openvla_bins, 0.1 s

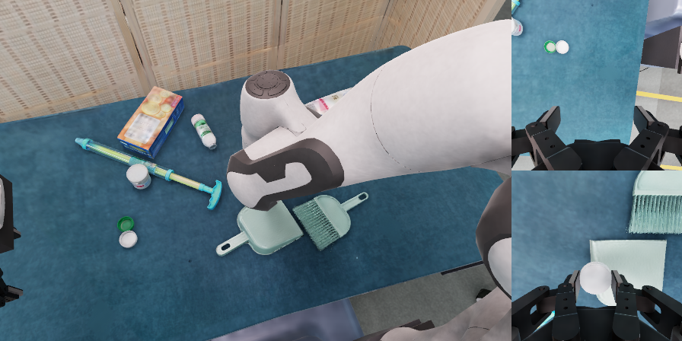R 19 28 829, 0 49 87, 50 75 -42, 36. L -360 139 531, 2 48 88, 33 82 -46, 85. Camera 840, 0 -49 -87

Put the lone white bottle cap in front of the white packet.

138 122 131 128 128 128 37 128 128 128 128 128 128 255
